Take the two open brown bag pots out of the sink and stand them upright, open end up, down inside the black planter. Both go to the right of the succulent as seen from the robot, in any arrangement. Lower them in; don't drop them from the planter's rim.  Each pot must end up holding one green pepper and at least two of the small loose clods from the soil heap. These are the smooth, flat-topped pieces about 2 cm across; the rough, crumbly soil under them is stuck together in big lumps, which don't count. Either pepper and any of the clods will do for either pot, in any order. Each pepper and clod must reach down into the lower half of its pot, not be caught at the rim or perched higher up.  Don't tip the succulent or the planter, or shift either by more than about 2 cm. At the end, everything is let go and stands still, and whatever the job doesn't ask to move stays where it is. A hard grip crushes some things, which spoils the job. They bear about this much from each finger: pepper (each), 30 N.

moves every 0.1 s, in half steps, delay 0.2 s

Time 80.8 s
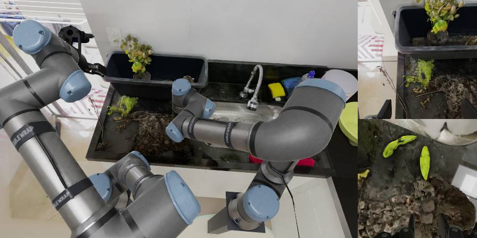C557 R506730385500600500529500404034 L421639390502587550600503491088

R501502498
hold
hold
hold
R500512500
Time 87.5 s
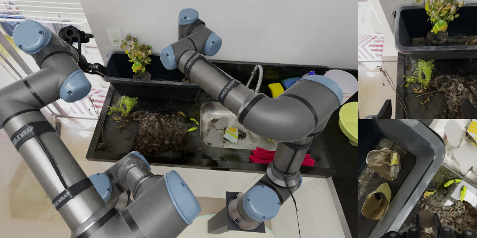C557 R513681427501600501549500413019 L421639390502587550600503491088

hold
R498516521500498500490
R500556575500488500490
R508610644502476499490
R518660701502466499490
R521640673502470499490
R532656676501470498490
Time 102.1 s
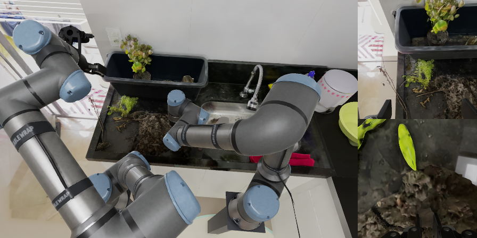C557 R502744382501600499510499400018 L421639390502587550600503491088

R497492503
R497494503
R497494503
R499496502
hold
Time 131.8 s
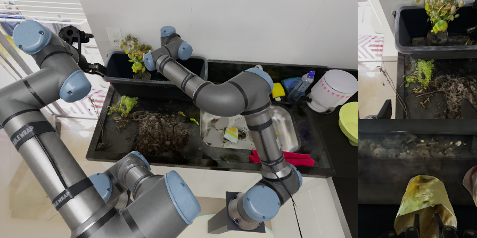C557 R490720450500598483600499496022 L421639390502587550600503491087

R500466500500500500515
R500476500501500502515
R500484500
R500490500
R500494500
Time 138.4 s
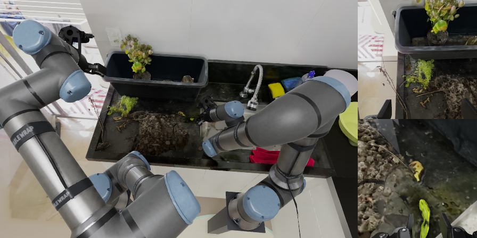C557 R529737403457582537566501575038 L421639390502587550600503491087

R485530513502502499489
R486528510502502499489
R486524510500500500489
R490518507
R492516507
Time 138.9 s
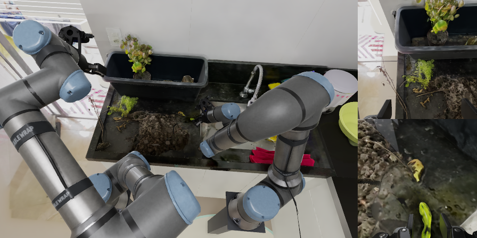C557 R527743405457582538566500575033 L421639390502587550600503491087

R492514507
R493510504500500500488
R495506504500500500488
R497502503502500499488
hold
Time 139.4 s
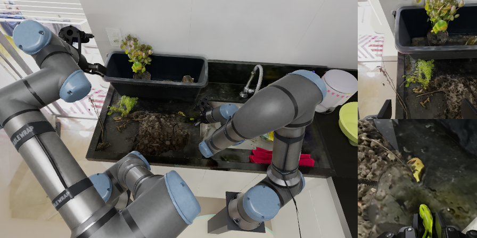C557 R526745406457582537566500575026 L421639390502587550600503491087

hold
hold
hold
hold
hold
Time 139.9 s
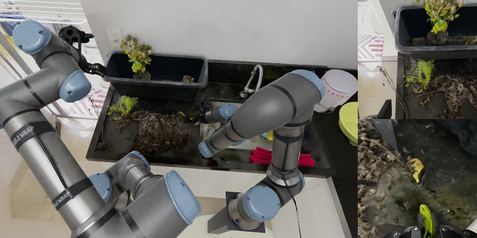C557 R526745406457582538566500575015 L421639390502587550600503491087

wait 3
R498488501
R495476504
R493464504
R492460507
R493468506
R495476506
R497486503
R499490502
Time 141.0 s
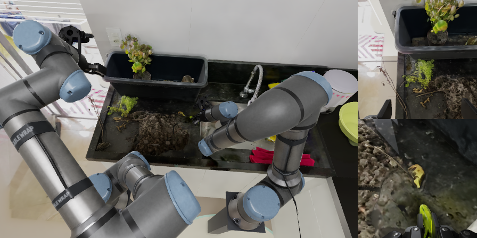C557 R525741407457582538566500575015 L421639390502587550600503491087

R499494502
R499496502
hold
hold
hold
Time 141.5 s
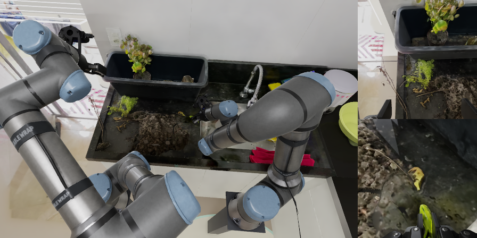C557 R525740407457582538566500575015 L421639390502587550600503491087

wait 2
R501498502498502501500
R497488509496504501500
R492474521494510500500
R485454534489516499500
R480432546487522500500
R478408552485528498500
R477386555483532499500
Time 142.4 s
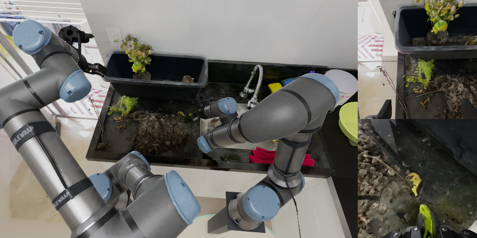C557 R524737409458583538569502573015 L421639390502587550600503491087

R480364552482536497500
R487346546480538497500
R492332536482540497500
R501322525482540497500
R510322512485538498500
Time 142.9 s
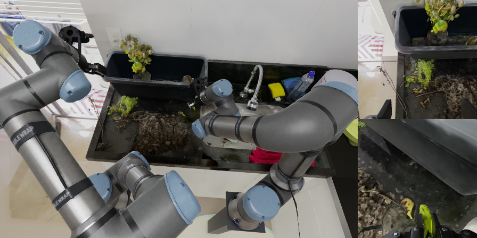C557 R521720417465586536580507560015 L421639390502587550600503491087

R515330500485536498500
R521346492487532498500
R519370488491526498500
R517404489493518498500
R512438490496512499500
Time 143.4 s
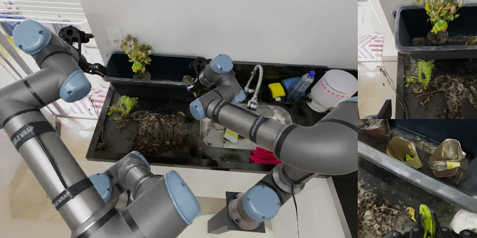C557 R522695419473590535590510543015 L421639390502587550600503491087

R507464494498506499500
R503482497
R501492498
R502496499
hold
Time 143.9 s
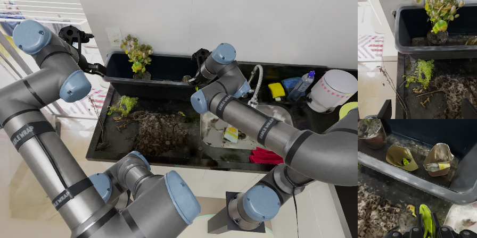C557 R524685418476591535592510537015 L421639390502587550600503491087

hold
R498502507498504501500
R491504526492514500500
R483512553484528501500
R474522587473546502500
R468536618463562501500
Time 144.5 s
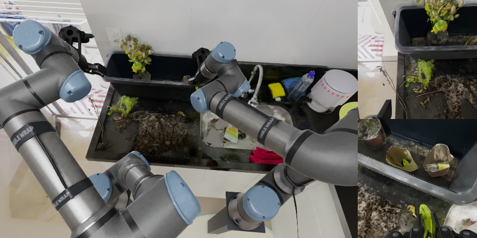C557 R523684419477591534593511535015 L421639390502587550600503491087

R465552642456578501500
R468570658453590497500
R472586663451596496500
R481600660452600493500
R490608647455596490500
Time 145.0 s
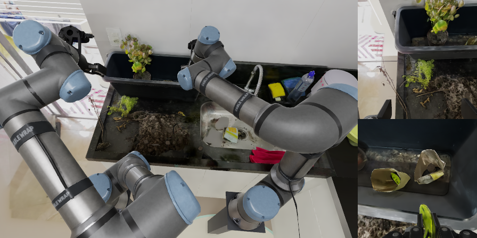C557 R518689437486596523599514500015 L421639390502587550600503491087

R497608628461588489500
R504600603467574489500
R505580574476556490500
R506556546483538493500
R504536526491522497500
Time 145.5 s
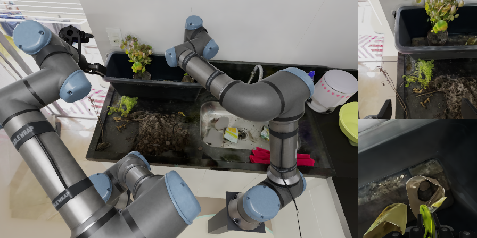C557 R516704458497600505588505453015 L421639390502587550600503491087

R502522514495512497500
R502514508498506499500
R503510503
R502508501
R502506501
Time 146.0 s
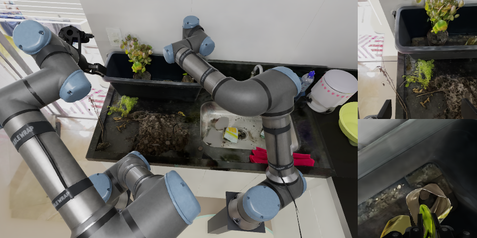C557 R517709462500600500582500442015 L421639390502587550600503491087

R502504501
hold
hold
hold
hold
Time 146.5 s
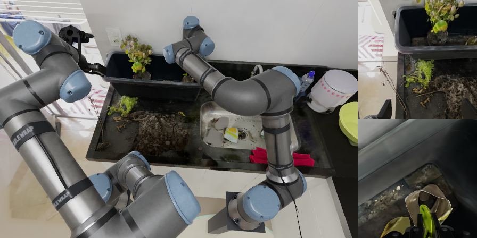C557 R517710462500600500581500442015 L421639390502587550600503491087

hold
R498534501
R498598501500502500500
R499632498500504500500
R501620498
R501586496
R501550498
R501526498
R499514498
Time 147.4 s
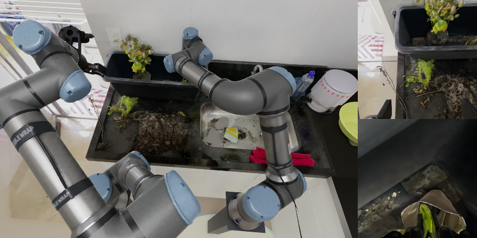C557 R517724462500600500580500441015 L421639390502587550600503491087

R499508498
R499504498
hold
hold
hold
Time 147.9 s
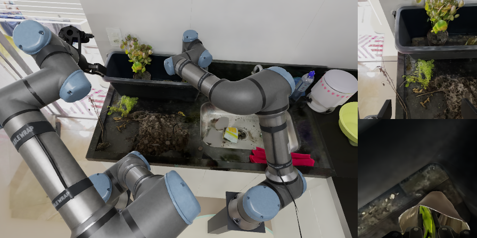C557 R517726462500600500580500440015 L421639390502587550600503491087

R500498500500500500507
R500498500500500500507
R500498500500500500507
R500498500500500500506
hold
hold
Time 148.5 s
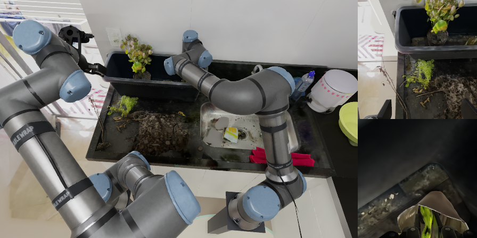C557 R517726462500600500580500440021 L421639390502587550600503491087

hold
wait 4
R498488501
R500476500
R500464500
R500456500
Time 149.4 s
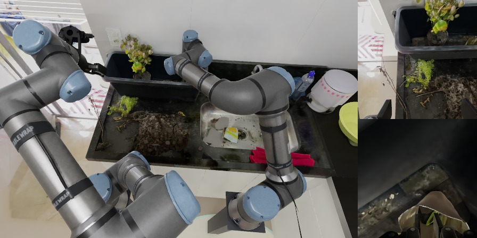C557 R517726462500600500580500440021 L421639390502587550600503491087

R500452500
R500450500
R500450500
R500450500500500500540
R500450500500500500540
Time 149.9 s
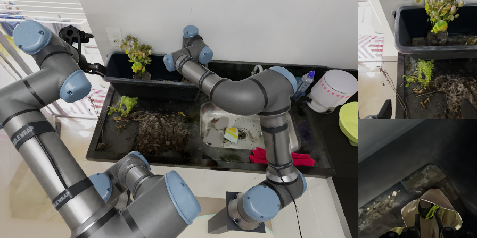C557 R517720462500600500580500440021 L421639390502587550600503491087

R500450500500500500540
R500450500500500500540
R500450500500500500540
R500460500500500500536
R499470498500500500526
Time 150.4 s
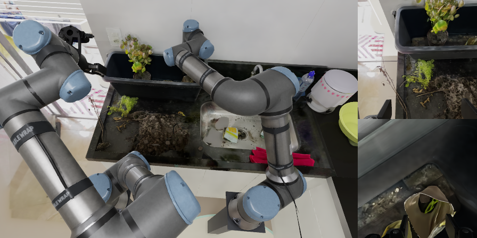C557 R517713462500600500580500440056 L421639390502587550600503491087

R499482498500500500526
R499490498500500500513
R500494500
hold
hold
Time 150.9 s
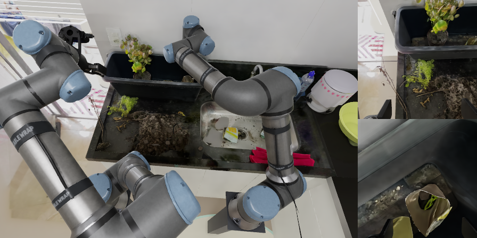C557 R517709462500600500580500440087 L421639390502587550600503491087

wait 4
R492490488500492500500
R469458459500474500500
R442420417500448500500
R417384375500424500500
R408362346500408500500
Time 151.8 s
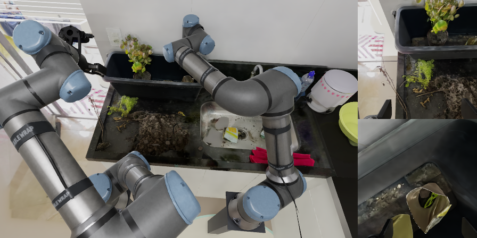C557 R516706461500600500582500443087 L421639390502587550600503491087

R412362338500406500500
R432386362500422500500
R456422401500446500500
R473454439500466500500
R488478466500482500500
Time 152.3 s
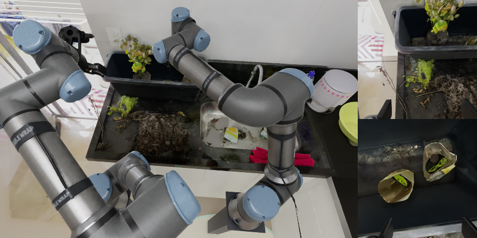C557 R503687441500600500598500482087 L421639390502587550600503491087

R493492483500490500500
R498498492
R499500496
hold
hold
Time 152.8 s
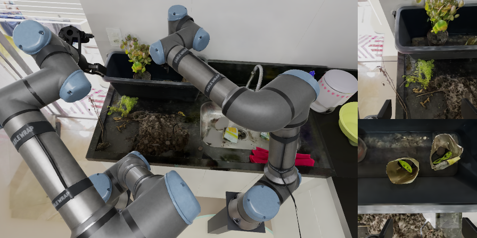C557 R501683435500600500600500493087 L421639390502587550600503491087

hold
hold
hold
hold
hold
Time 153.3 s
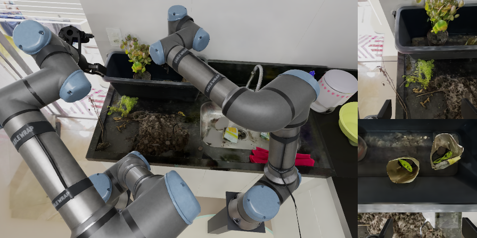C557 R501683435500600500600500493087 L421639390502587550600503491087

hold
hold
hold
hold
hold
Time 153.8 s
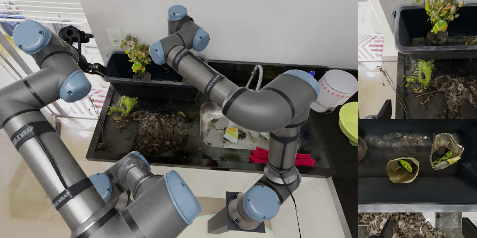C557 R501683435500600500600500493087 L421639390502587550600503491087

hold
hold
hold
hold
hold
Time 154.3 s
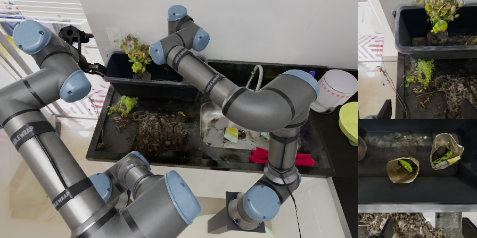C557 R501683435500600500600500493087 L421639390502587550600503491087

done
